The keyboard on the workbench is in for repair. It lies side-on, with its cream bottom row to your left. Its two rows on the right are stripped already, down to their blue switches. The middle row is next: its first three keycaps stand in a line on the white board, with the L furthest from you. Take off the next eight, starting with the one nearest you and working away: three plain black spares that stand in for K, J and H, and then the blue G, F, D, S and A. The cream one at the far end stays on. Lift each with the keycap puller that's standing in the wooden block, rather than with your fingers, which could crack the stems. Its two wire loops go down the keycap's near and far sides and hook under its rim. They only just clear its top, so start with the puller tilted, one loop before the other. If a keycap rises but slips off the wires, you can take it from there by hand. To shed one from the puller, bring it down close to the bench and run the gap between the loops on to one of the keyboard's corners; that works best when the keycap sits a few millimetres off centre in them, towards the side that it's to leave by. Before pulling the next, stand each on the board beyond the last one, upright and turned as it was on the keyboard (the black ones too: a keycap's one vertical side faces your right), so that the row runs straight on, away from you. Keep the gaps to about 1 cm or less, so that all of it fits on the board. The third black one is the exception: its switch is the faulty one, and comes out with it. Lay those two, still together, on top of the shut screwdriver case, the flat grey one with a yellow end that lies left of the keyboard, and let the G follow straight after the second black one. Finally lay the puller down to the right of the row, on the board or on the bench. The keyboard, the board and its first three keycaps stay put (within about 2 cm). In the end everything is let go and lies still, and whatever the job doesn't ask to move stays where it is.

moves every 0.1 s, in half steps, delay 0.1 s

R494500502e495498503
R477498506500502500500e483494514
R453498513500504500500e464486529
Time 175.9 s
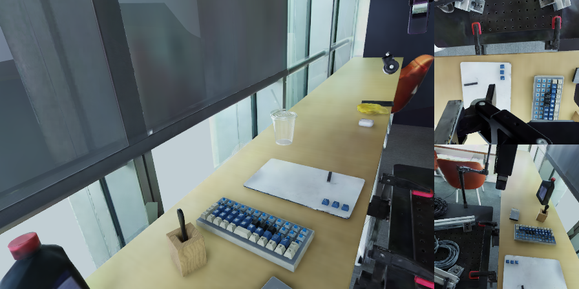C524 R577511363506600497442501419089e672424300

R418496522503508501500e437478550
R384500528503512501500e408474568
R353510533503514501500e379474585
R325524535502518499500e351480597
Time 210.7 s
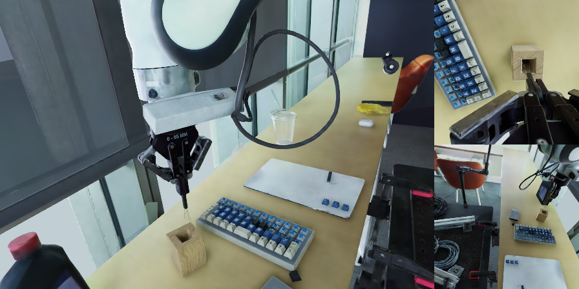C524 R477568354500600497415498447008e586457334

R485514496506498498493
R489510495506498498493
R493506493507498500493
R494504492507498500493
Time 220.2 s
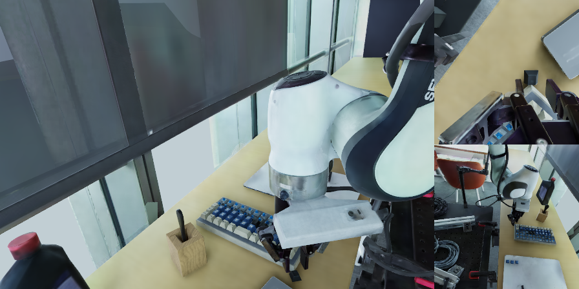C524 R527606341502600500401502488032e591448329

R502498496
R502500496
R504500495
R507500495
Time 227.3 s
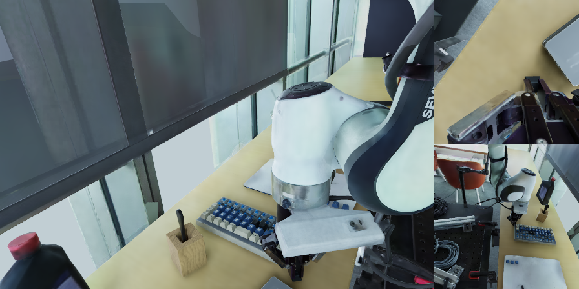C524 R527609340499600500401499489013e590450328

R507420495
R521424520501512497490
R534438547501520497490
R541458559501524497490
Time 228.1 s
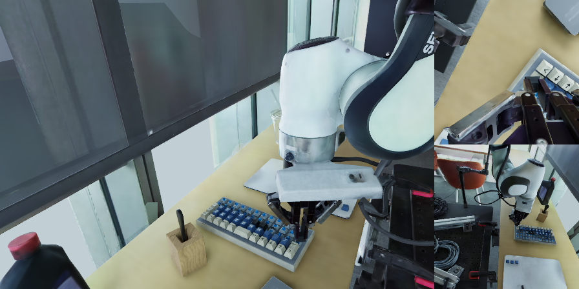C524 R534596354500600501400500508013e599441330

R532502565497524499490
R533502567498526501490
R536502577498530501490
R530500565498524501490
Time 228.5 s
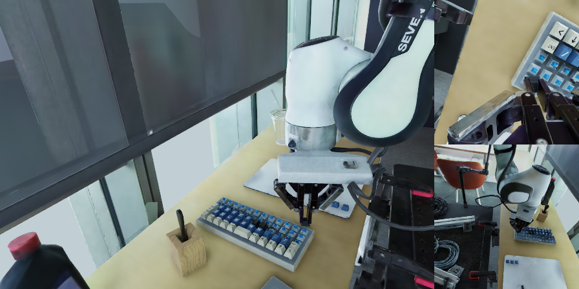C524 R539597364500600500402500521013e601441334

R529500567498524501490
R530502572498526501490
R534502581498528501490
R526502567500522500490
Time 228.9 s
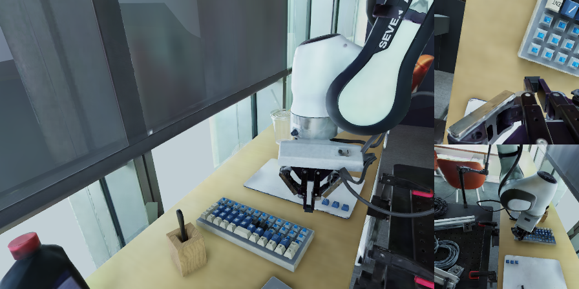C524 R543597373500600500405500532013e602441337

R526504570500524500490
R525504572498526501490
R528506583498530501490
R520506571498522501490
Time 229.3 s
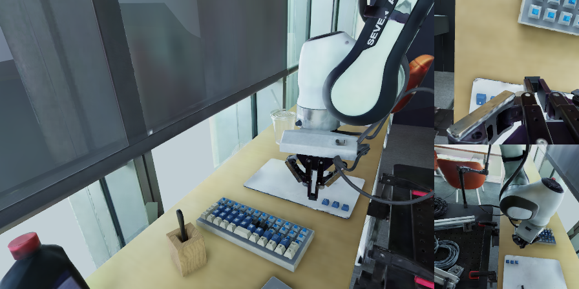C524 R549597383500600500411500545013e603441340

R516518566499520498490
R512528557497518499490
R509536552497518499490
R507540549497516499490
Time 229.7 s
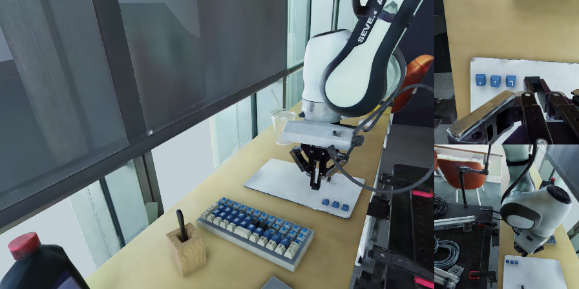C524 R554597393499600501417499555013e604441344

R501536540499510498490
R494538531499506498490
R490538521
R487540516
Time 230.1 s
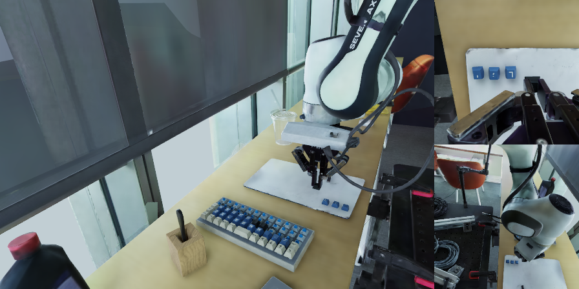C524 R556599396500600500419500559013e603443346

R489540515
R487540516
R487540516
R484538516
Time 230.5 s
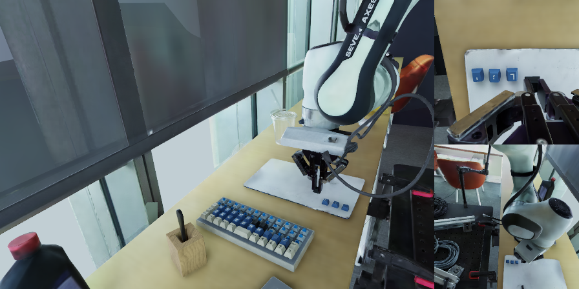C524 R556602396502600499420502559013e602445347

R484532516
R484526516
R483522514
R483520514
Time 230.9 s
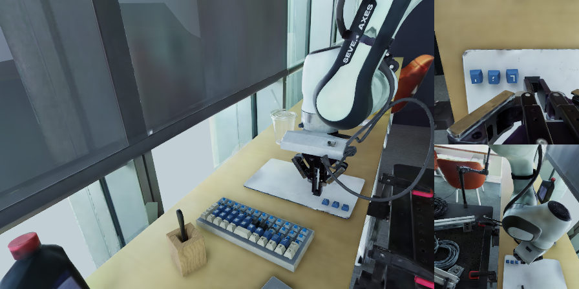C524 R556605396502600500420502560013e600447348

R486518512
R492514510
R496508505
hold
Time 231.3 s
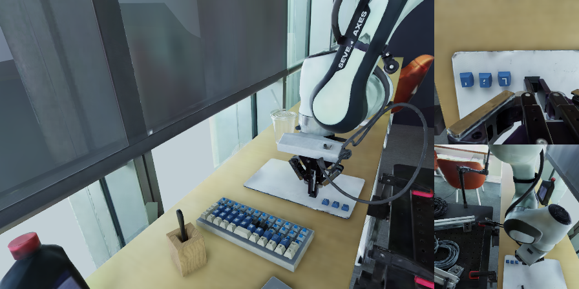C524 R554607398500600500420500560013e600449350

hold
R502494499
R503494498
R503496498
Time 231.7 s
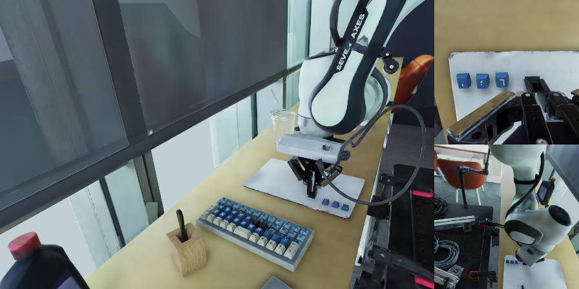C524 R554607398500600500420500560013e599450350

R503496498
R503496498
R503496498
R503496498
R503496498
R503496498
R503496498
R503496498
R503496498
R503496498
R503498498
hold
